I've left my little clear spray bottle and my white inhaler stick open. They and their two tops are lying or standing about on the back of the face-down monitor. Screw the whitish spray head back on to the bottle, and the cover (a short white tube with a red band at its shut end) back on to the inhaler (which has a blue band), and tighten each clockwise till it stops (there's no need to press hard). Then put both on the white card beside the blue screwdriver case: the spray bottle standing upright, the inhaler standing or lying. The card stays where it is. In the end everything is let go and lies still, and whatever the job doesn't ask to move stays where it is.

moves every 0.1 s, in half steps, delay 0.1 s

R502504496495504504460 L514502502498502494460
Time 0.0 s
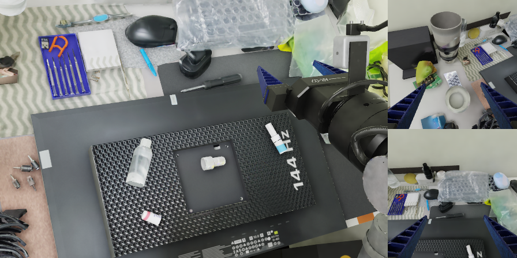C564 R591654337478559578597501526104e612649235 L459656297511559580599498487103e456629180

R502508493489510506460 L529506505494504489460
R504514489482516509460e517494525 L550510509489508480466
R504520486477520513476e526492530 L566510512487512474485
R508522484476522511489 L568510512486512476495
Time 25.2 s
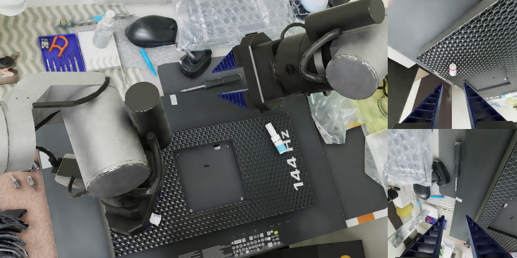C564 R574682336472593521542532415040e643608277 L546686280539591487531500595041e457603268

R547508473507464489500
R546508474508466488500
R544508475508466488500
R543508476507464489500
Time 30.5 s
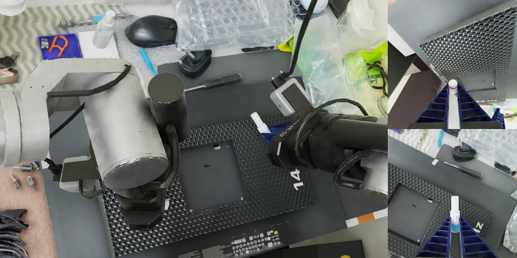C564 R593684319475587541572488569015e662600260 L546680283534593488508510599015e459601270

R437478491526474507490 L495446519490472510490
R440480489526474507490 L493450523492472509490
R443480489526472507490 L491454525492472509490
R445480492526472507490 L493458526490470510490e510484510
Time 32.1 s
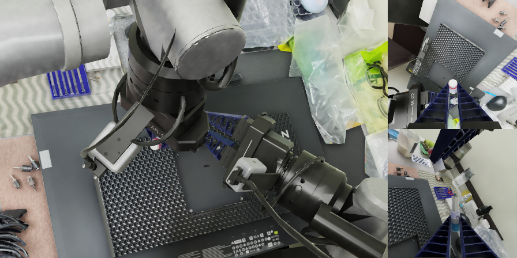C564 R555668315420532551519433572015e661618242 L540659300517597481427525564015e470588278

R488494502518482504490 L501500507495488504490
R490496503518484504490 L501500507497490505490
R494498505517488502490 L502502506497494502490
R494498502515488503490 L505502506e507510502
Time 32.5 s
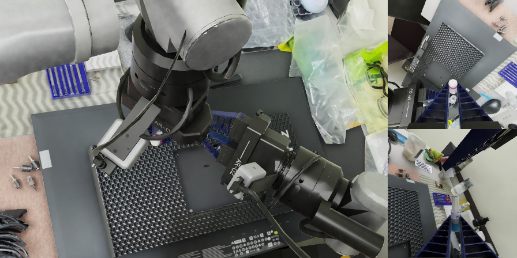C564 R553667315414524545512425565015e659621241 L540659301515597479422525557015e472587279

R494498502515486503490 L504502505
R495498504512490503490 L505502503
R497498505512490503490 L502502503
R494496502514488504490 L502502503
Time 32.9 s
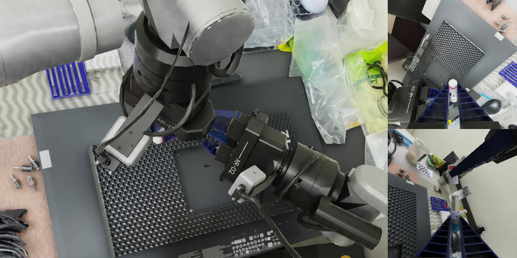C564 R551666315409517537508418557015e656625240 L541659302516596478422526556015e474589279

R498498504508494501490
R501500504
hold
hold
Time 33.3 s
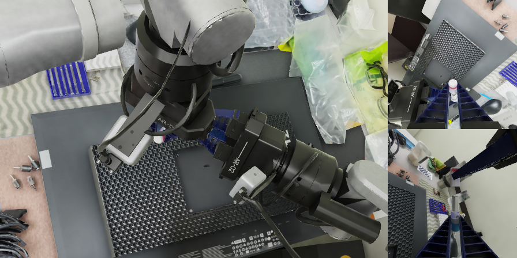C564 R550666315408515536507416554015e654627240 L541659302516596478422526556015e474589280

hold
L504504505500500503490
L506506508
L507506509
L507508512498498501490
L509508511
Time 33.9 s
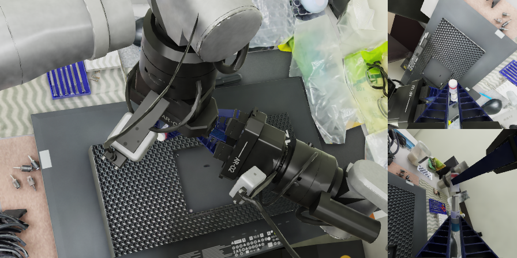C564 R550666315408515535507416554015e654627240 L543661304515596478421525556015e477589280

L509508511
L509508511
L509508511
L509508511
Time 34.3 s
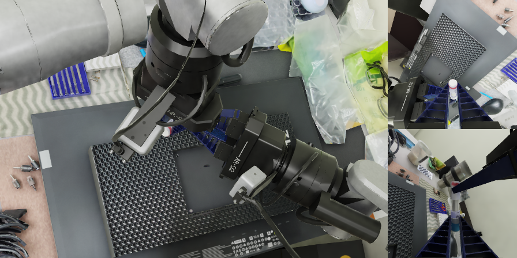C564 R551666315408515536507416554015e655627240 L545662306515596478421525556015e480590281

L509508511
L509508511
L507508509
L504504505500500500514
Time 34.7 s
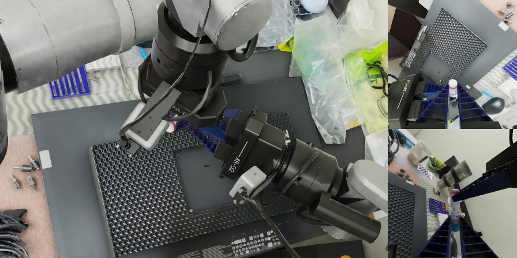C564 R551666315408515536507416554015e655627240 L547664308515596478421525556015e483591282

L501502502500500500511
L500500500500500500508
hold
hold
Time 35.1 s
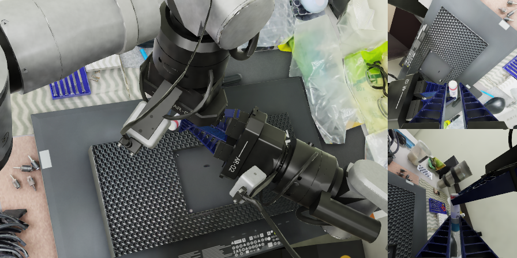C564 R551666315408515536507416554015e654627240 L547664309515596478421525556026e483591282

hold
R499504498487504510490 L501502502512496493500
R499508496475508517490 L502504503525492483500
R502514493471510518490 L501504494528492480500
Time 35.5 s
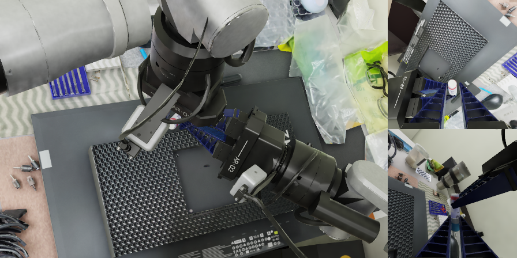C564 R550666315408512537514422560015e653628239 L547664310521597488420524555026e477591280

R501514492472510520490 L504502492527494479500
R498514491472510520490 L505502491527494479500
R499514493472510520490 L504504492528492480500
R498512491472508520490 L504504489528494480500
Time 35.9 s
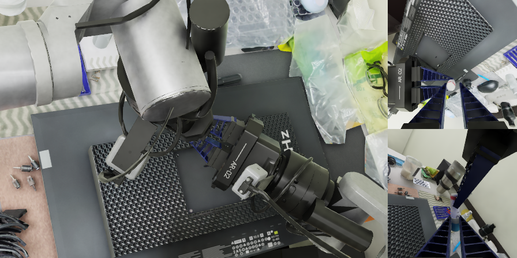C564 R550668313409507541527436572015e652631236 L547665311534594508420524555026e463594274

R498512491469508519490 L501506489525494480500e447540455
R498510491472508517490 L501504489524494481500e456550454
R498510491477508516490 L503502490521494481500
R497508492482506512490 L503502490514496486500
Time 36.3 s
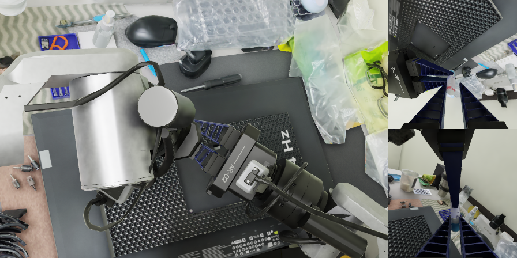C564 R549669312411502546541459581015e650633232 L548665310546583530420524556026e452603264

R498508491482506512490 L499502493516494488500
R498508491478508515490 L502500496520494484500e480572439
R497506492482506512490 L501504492514496486500e486578437
R498504497491502505490 L499504493505496493475
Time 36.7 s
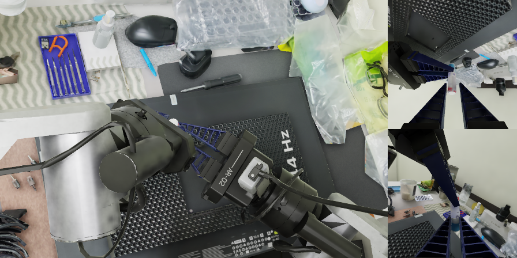C564 R548670311413500549548474584015e649634230 L547666310552574542421524556026e448611256

L500498497502498499475
L500498500500498500485
L500498500500500500486
L500498500500500500486
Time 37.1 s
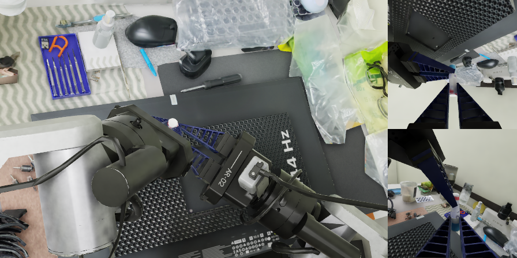C564 R548670310413500549548475584015e648634230 L548666309552574543420524555015e448614253

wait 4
L501500502506516501490
L504504502511532501490
L505506503513536500490
L507508505514536502490
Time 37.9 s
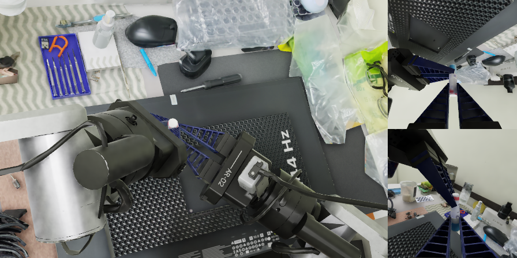C564 R549671311413501550548475584015e648634230 L548666309559571537432519571015e446610254

L504506505512536503490e497474512
R498494497 L502502503512536503490e498472514
R496494495 L501500502511534501490
R495492497 L501500502511536501490
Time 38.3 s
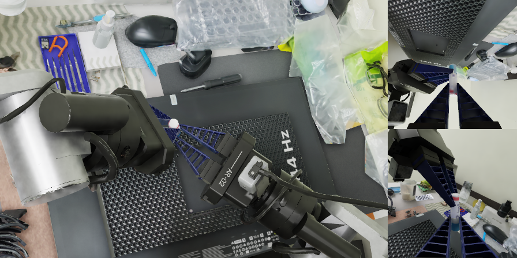C564 R549671311413502550548475584015e649634230 L548667309567570526454510588015e445604257

R496492498 L501500504514536502490
R496494498 L501502504514534502490
R496494498 L501502504512534503490
R496494498 L500500500500500500490
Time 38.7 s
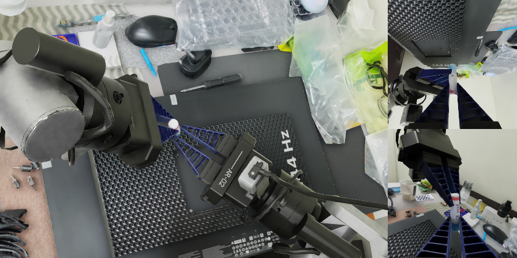C564 R549671311413502550548475584015e649634230 L548667309571569516478501597015e446601259

R496494498 L500500500500500500490
R495494497 L500500497506512501490
R497494500
R496496498
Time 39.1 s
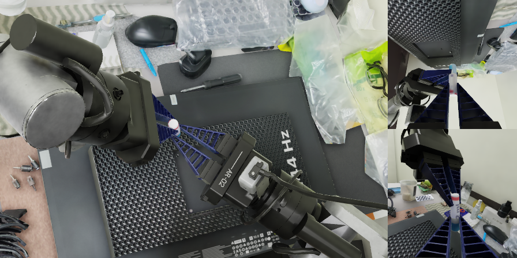C564 R549671310413501550548475584015e648634230 L548667309571569514481499598015e446601260

R496496498
R496496498501500502526
R496496498501500502526
R499496498500500500520
R504506502 L499504498
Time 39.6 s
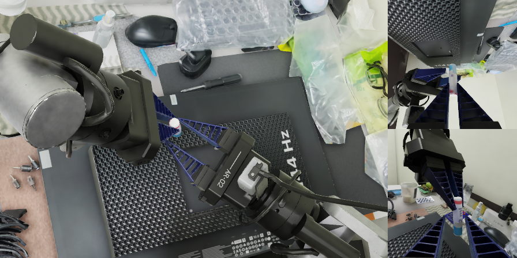C564 R548670310413500549548475584038e648635229 L549666310571569515481499598015e446601260

R504504502 L499504498
R503504500
R503504500
R512502496 L491500505
R519502492 L483498511
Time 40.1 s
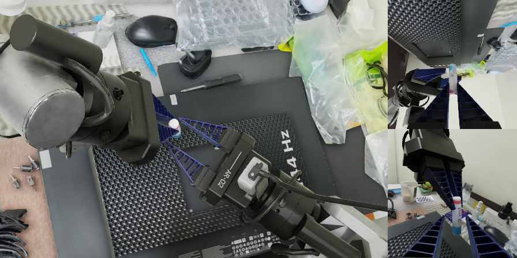C564 R548670310413501550548475584040e649634229 L548667309571569514481500598015e446601260

R527498486 L476506531500492503490
R534496481 L473518547497484505490
R526494485 L475528555495478507490
R518492491 L478532559495474507490
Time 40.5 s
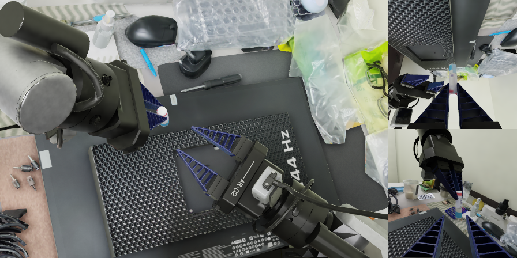C564 R555671307413502550548475584040e652631226 L543670318567571519471502596015e448602261

R511488494 L479534557495474507490
R509490495 L479534560495476507490
R506490495 L479534560495476507490
R508490497 L477534561495474507490
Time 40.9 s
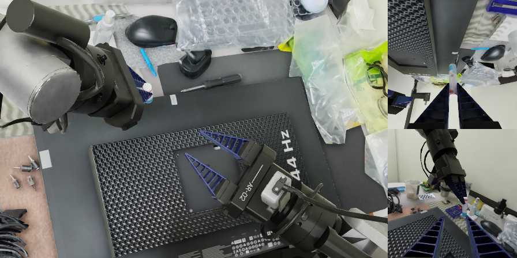C564 R557669305413501550548475584040e654629224 L539678330560575528453505588015e452603264

R508488497 L478532559496474508490
R508488497 L476530557496472508490
R506490495 L479526550495472507490e526514513
R506490495 L478524546493472508490e526516510
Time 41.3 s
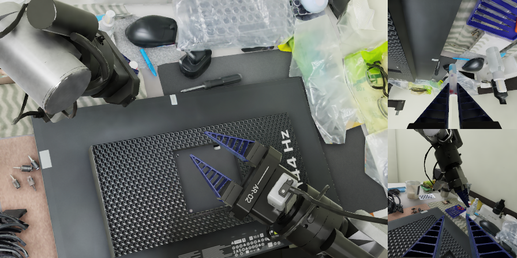C564 R558668304413501550548475584040e655628223 L534685341549580536436505576015e458604268

R508490497 L477520539493468508490
R508490497 L476514534493468508490
R508490497 L479510525492468509490
R506488495 L477508523493466511490
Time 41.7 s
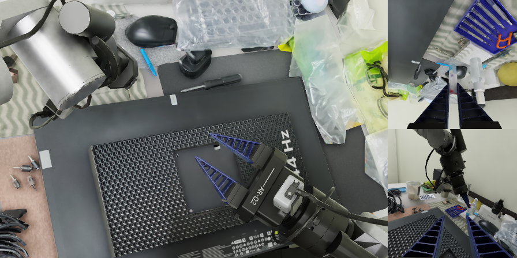C564 R560666304413501550548475584040e656627222 L529689347536584540420506560015e462606270

R506488495 L481504518495466509490
R508490497 L480502513492466509490
R506492498 L484502512493470508490
R503492498 L487500516495472507490
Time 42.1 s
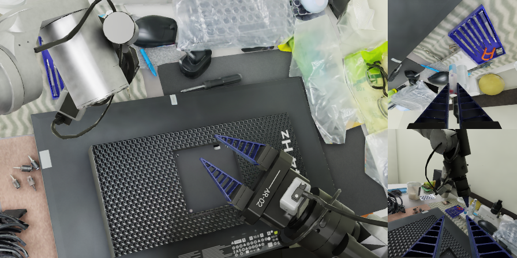C564 R561665303413501550548475584040e657625221 L524691350518589542406503535015e468607273

R502494499 L489508509497480505490e525518503
L493510508498486504490e520522499
L496518501498490501490
L498514504
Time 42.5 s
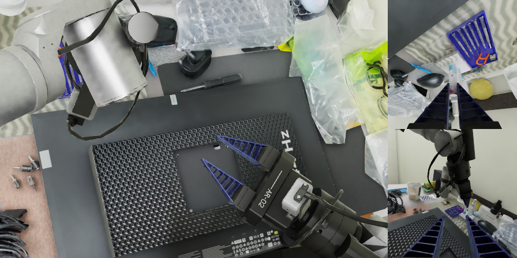C564 R561664303413501550548475584040e658625221 L523693351511590541403500524015e472609273

L500512503
L498506501
L498506501
L498508501
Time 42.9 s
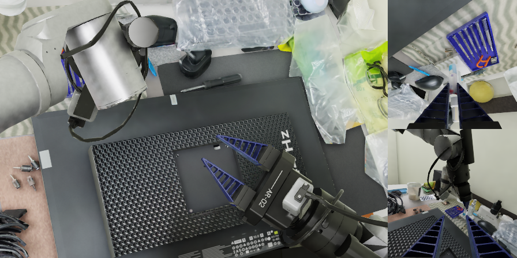C564 R561664303413501550548475584040e658625221 L523695351510590542403500523015e473610273

L498510501
L500506503
Le503512495
L498502501e502514493
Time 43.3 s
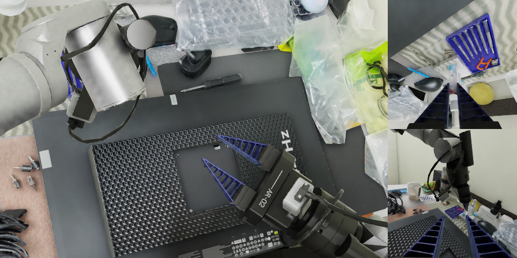C564 R561664303413501550548475584040e658625221 L523697351510590542403500524015e474611273

hold
hold
hold
hold
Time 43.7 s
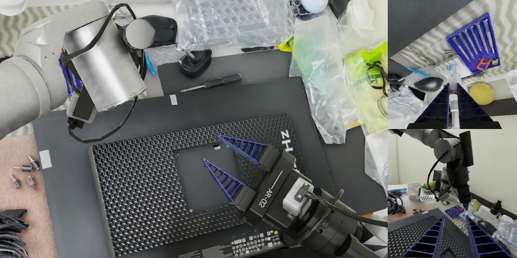C564 R561664303413501550548475584040e658625221 L523697351510590542403500523015e474613272

L500500500500500500521
L500500500498500501521
L500500500500500500516
L502498503
hold
